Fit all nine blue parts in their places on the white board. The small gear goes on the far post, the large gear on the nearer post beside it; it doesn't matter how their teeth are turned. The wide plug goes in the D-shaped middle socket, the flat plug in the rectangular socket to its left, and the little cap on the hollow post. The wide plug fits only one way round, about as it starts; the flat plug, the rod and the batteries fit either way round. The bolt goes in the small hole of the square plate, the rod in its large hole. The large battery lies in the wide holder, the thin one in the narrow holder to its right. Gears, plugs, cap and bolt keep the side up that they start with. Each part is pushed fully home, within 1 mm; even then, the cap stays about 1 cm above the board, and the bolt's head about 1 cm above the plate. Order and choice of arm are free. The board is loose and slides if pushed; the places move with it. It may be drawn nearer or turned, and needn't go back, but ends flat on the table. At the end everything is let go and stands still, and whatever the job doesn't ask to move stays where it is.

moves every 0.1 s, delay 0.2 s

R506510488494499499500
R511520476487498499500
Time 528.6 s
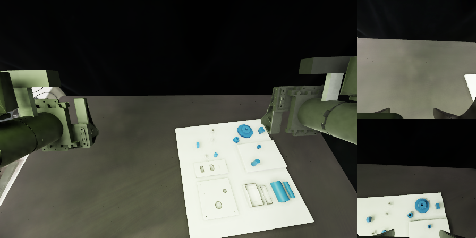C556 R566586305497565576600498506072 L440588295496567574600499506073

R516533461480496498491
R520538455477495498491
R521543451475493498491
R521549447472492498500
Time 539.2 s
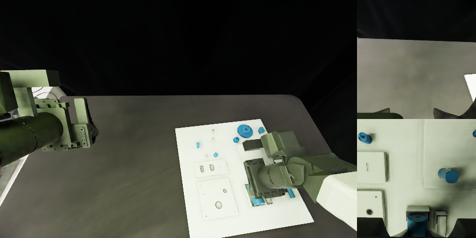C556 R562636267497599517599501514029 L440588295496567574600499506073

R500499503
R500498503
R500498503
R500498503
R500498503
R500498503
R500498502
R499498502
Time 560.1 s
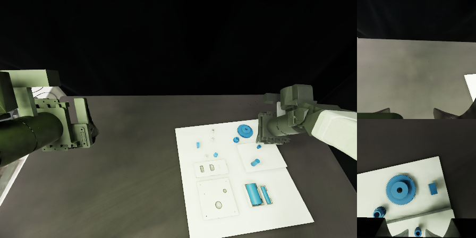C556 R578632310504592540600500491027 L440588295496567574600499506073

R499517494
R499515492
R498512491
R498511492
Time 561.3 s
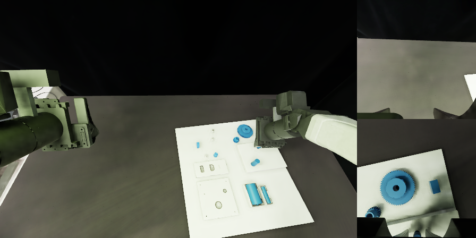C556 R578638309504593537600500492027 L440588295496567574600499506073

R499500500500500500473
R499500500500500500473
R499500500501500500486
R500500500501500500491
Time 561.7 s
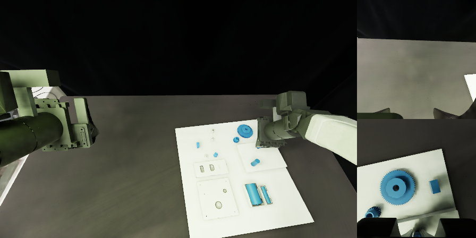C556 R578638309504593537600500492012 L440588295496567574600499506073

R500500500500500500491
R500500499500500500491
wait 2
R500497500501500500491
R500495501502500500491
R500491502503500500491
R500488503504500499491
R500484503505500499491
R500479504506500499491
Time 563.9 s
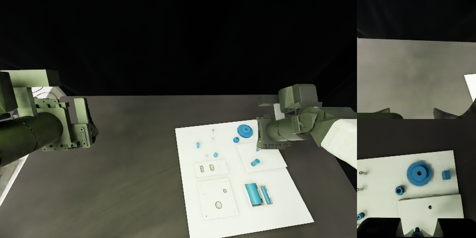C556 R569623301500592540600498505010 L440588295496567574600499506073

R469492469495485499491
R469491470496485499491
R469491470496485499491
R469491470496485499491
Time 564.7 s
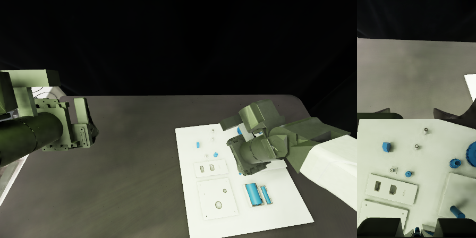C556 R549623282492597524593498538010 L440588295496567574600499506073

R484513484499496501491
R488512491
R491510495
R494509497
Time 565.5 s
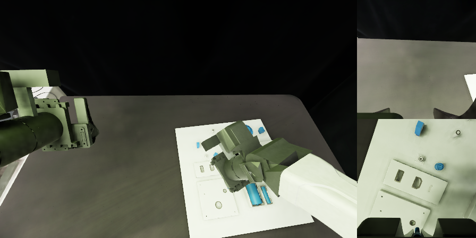C556 R540631273490598519586499550010 L440588295496567574600499506073

R496504498
R495504499
R496505498
R497503498
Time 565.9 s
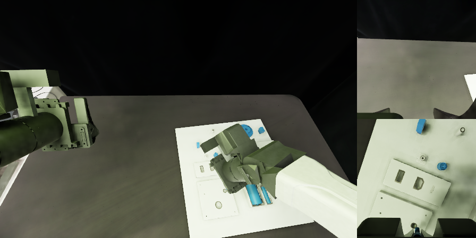C556 R539634272490598519586499550010 L440588295496567574600499506073

R497500498
R497499499
R497498500
R497498500
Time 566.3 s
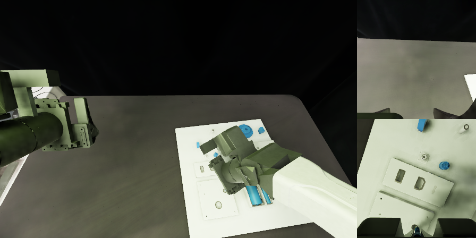C556 R539635272490598519587499550010 L440588295496567574600499506073

R497498500
R498498500
R499498500
R499498501
R499498501
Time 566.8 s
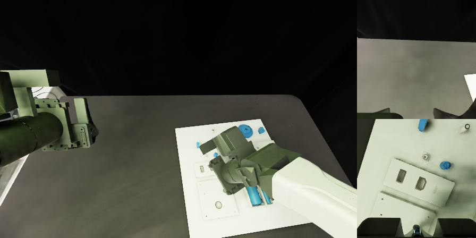C556 R539635272490598519587500549010 L440588295496567574600499506073

R500498501
R500498501
R500498501
R500498501
R500498501
R499498502
R499498502
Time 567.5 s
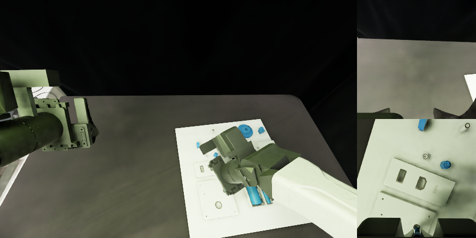C556 R539635271490598518587500549010 L440588295496567574600499506073

R499498502
R499498502
R499499502
hold
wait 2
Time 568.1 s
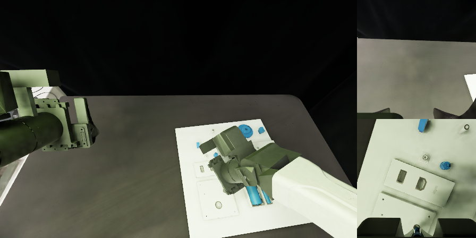C556 R538635272490598519587500549010 L440588295496567574600499506073

R500501500499500499491
R500502499
R500504499
R501506497498500499491
R501507497497500498491
R502507497497500498491
R502507497497500499491
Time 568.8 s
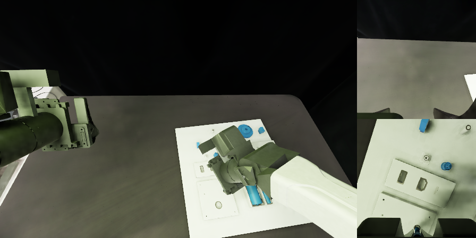C556 R538635272490598518587500549010 L440588295496567574600499506073

R502506498
R502505498
R502505498498500499491
R501504498
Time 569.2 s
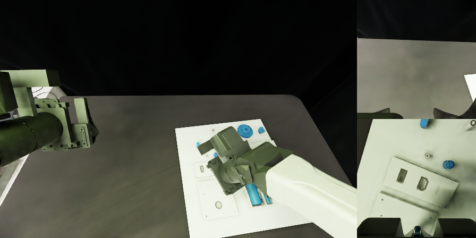C556 R538636271491598516587500550010 L440588295496567574600499506073

R501504498
R501504499
R501504499
R501504499
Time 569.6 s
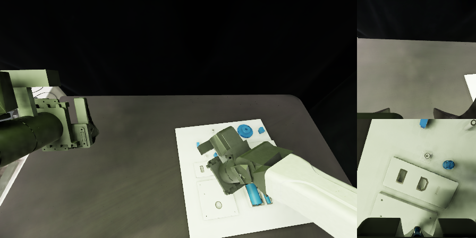C556 R538636271492598516587499550010 L440588295496567574600499506073

R500503500500500500491
R500503501
R500503501
R500503501
R500503501
R500503501
R500503501
R500503501
R500503501
R500503501
R500503501
R500503499503500502491
R501503498505500503491
R502502496507500504491
R503502495508500504491
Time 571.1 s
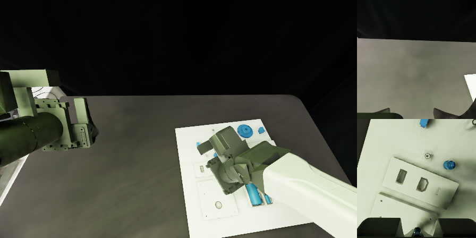C556 R538637271491598516587499550010 L440588295496567574600499506073

R504502493508500504491
R504502492508500504491
R505502491507500504491
R505502490507501504491
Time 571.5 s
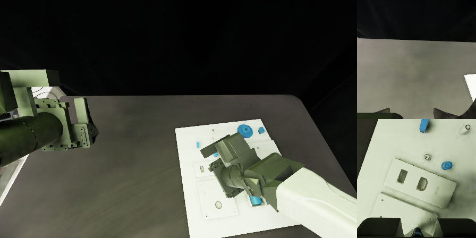C556 R538637271486596525587499550010 L440588295496567574600499506073

R505503490506501503491
R506504489505501503491
R505507490
R505510490
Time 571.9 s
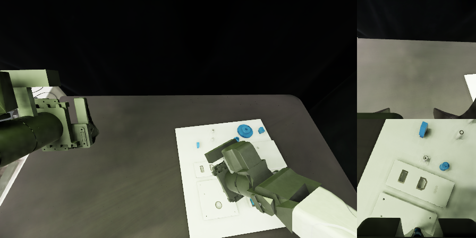C556 R539637271482592534587499549010 L440588295496567574600499506073

R505511490
R505509490
R505507490
R505506490
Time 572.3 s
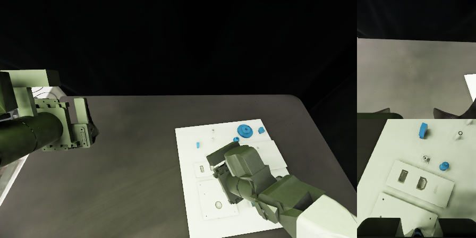C556 R539638271480591537587499549010 L440588295496567574600499506073

R505506490
R505506491
R504506491498500498491
R504505492497500498491
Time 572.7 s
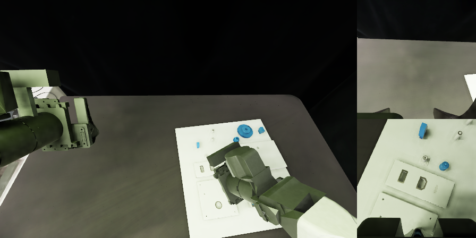C556 R539638271480590538587499549010 L440588295496567574600499506073

R504506492497500498491
R503505493
R503505493497500499491
R501504498495500498491
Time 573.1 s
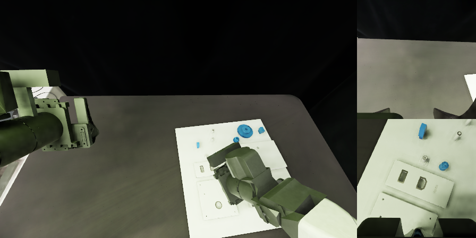C556 R539638271480590538587499549010 L440588295496567574600499506073

R500504501494500497491
R499503504493500496491
R499503503494500497491
R500504501496500498491
R501506500497500499491
R502508497
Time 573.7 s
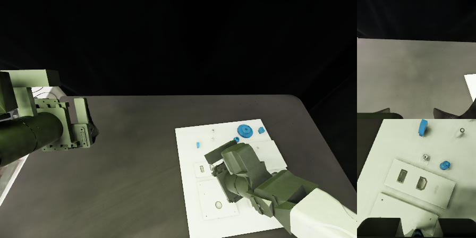C556 R539638271482593534587499549010 L440588295496567574600499506073

R503510495497500499491
R504511493497499498491
R504511493497500498491
R504511493496500498491
R504511493496500498491
R504510494496500498491
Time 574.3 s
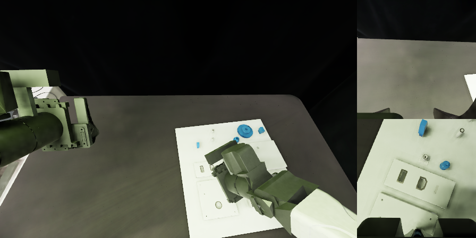C556 R539638271482592534587499549010 L440588295496567574600499506073

R504511493496500498491
R504511494496500498491
R504511493496500498491
R504510493496500498491
R502505497496500498491
R500500500496500498491
R499499502497500498491
R499499502
R499499502498500499514
R499499502499500499506
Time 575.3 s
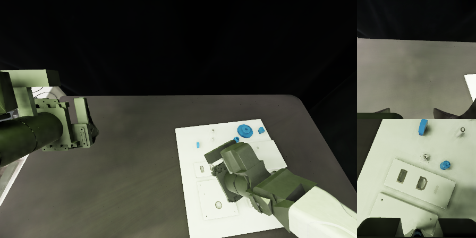C556 R539638271483593533587499549010 L440588295496567574600499506073

R499498502499499500516
R495493510503499502500
R495489510503499502508
R495486510503499502500
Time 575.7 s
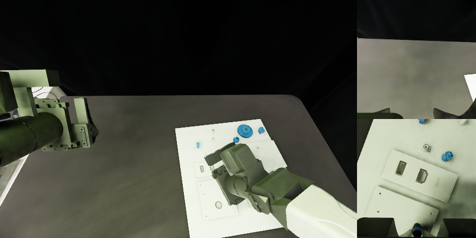C556 R540640268485595528587499549023 L440588295496567574600499506073

R495480510503499502500
R493473513504499503500
R492465514505499503500
R492460515507499504500
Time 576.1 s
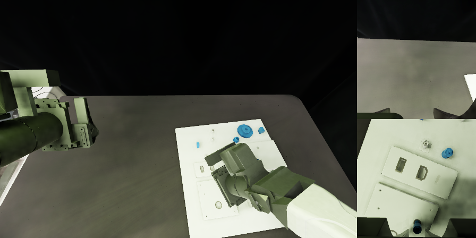C556 R541638267487596526587499549025 L440588295496567574600499506073

R498458519507502504500
R504458521507505504500
R520468528507512504500
R534478535507518503500
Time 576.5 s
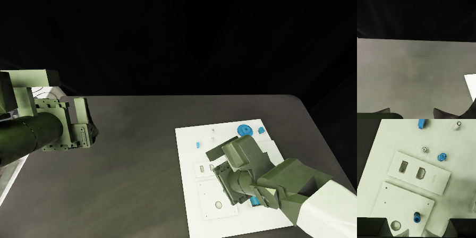C556 R541630268488596525588499548025 L440588295496567574600499506073

R543484537505522502506
R545487537504522502506
R543490535503520501506
R540491532503518501500
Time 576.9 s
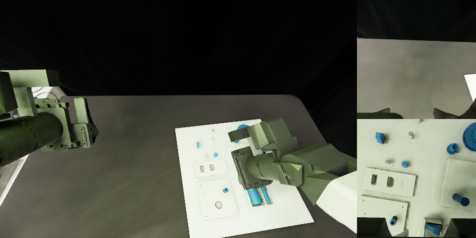C556 R553626276493595530597499526028 L440588295496567574600499506073

R531490529504513501500
R524489526505510501500
R513489520505505500500
R507490516505502500500
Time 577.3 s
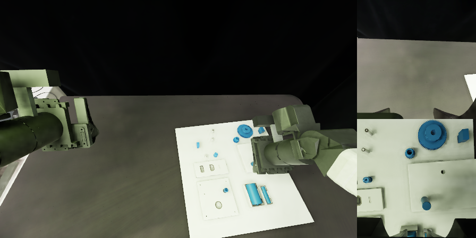C556 R566626283500596529600499505031 L440588295496567574600499506073

R503490514505501500500
R503490514505501500500
R503490514505501500500
R503490514505501500500
R503492511504500500500
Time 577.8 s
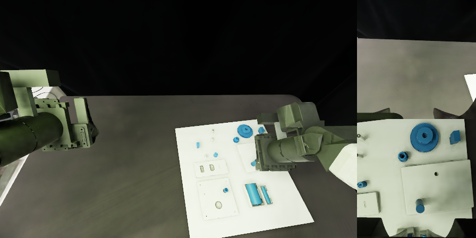C556 R568625285500596529600499502031 L440588295496567574600499506073

R502496507
R501499503
R500500501
hold
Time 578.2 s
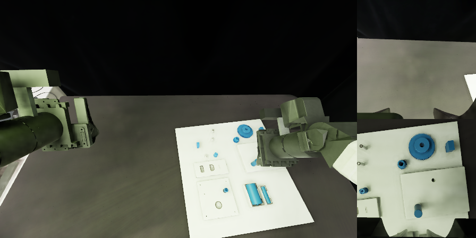C556 R568623287501595532600499501031 L440588295496567574600499506073

hold
R500509504
R500519508
R500526506
R500529498496500501500
R500529493495500501500
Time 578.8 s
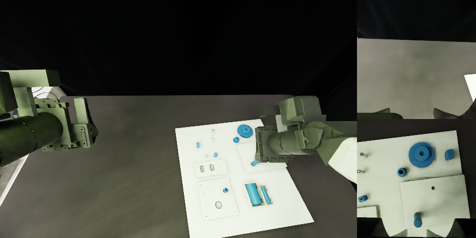C556 R568625292501593537600499501031 L440588295496567574600499506073

R500522490495500500500
R499519489495500500500
R499518490496500500500
R499520491496499501500
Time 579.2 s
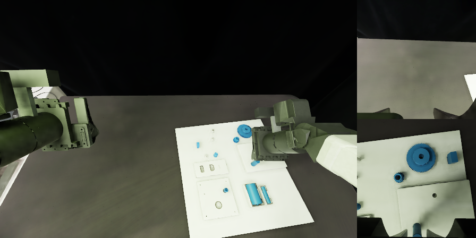C556 R569630295501593537600499501031 L440588295496567574600499506073

R499521489495499501500
R499520489495499500500
R499519489495500500500
R499517489495500500500
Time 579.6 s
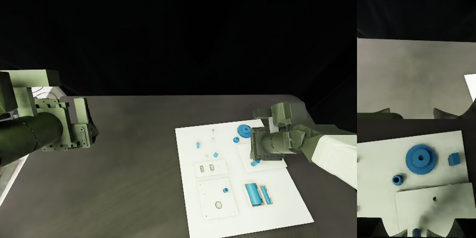C556 R569633296501593537600499501031 L440588295496567574600499506073

R498515487495500501500
R498512487495499501500
R498511487495499501500
R499511487496500500500
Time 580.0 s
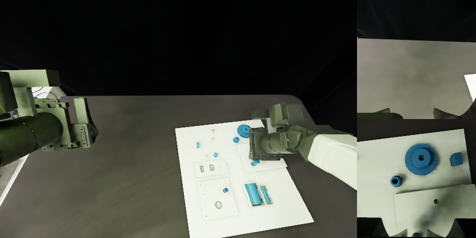C556 R569635296501593537600499501031 L440588295496567574600499506073

R499510487496500500500
R499508490497500500500
R499504495
R499502497
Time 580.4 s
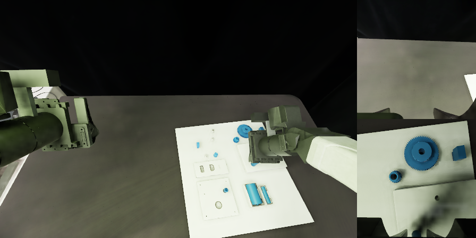C556 R569637294501594534600499501031 L440588295496567574600499506073

R499501498
hold
hold
hold
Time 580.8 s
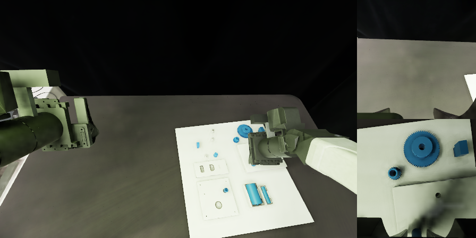C556 R569638293501594533600499501031 L440588295496567574600499506073

R499499500500500500496
hold
R499499501500500500470
R499499501500500500475
R500499501500500500486
R500499501500500500487
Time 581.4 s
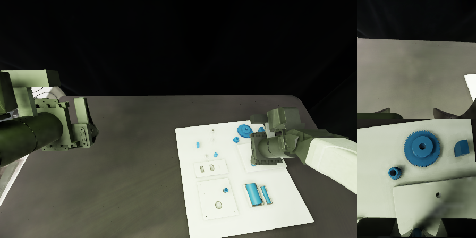C556 R569638293500594533600499501014 L440588295496567574600499506073

R500499501500500500487
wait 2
R500497502501500500490
R500494503502500500490
R500491504504500500490
R500487505505500500490
R500483505506500500490
R500479506508500500490
R500476506509500500490
R500475506510500500490
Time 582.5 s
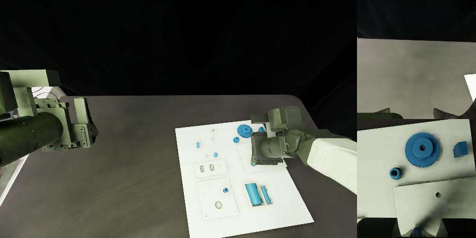C556 R569637293500594535600499501014 L440588295496567574600499506073

R500473507511500500490
R500473506510500500490
R493473498506496500490
R485471490502492499490
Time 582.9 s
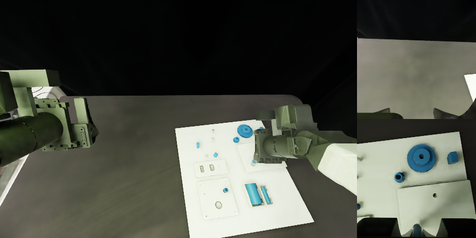C556 R569630294500591542600499501013 L440588295496567574600499506073

R475476484500486498490
R469480485501482498490
R474486488501484498490
R474490484500484498490
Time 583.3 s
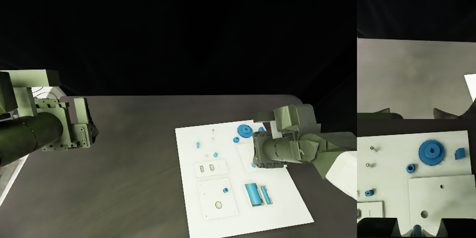C556 R563626288497592539600499510013 L440588295496567574600499506073

R472492479498482498490
R475493481499484499490
R475495479498484499490
R473497475497483498490
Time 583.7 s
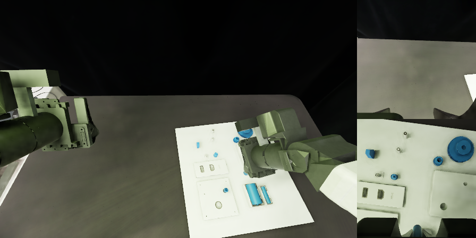C556 R554624281492594534596498528013 L440588295496567574600499506073

R475498477497484498490
R475498477497484499490
R474498474496483498490
R476498477497485499490
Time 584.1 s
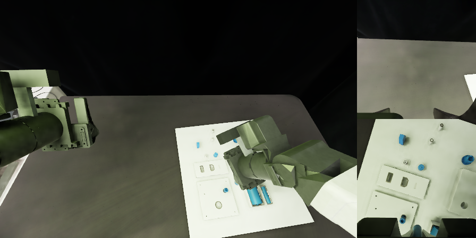C556 R545623274488595528589498545013 L440588295496567574600499506073

R477503480498487499490
R480507483498489500490
R482511482497490499490
R489517486497495499490
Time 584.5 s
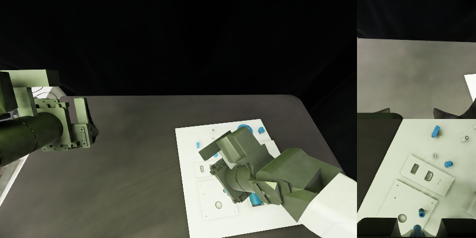C556 R537624266486597522580498560013 L440588295496567574600499506073

R493520491
R497519493
R498516494
R498514495
